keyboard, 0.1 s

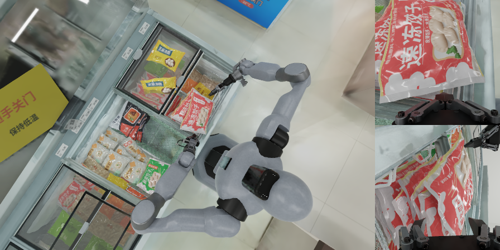R 177 1246 333, -78 31 -54, -25 -95 -18, 70. L 70 1254 62, 20 82 53, 93 0 -37, 0. Camera 1627, 2 99 10, 100 -2 0

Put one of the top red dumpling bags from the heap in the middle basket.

R> a2 s1 k1 x1 L> w3
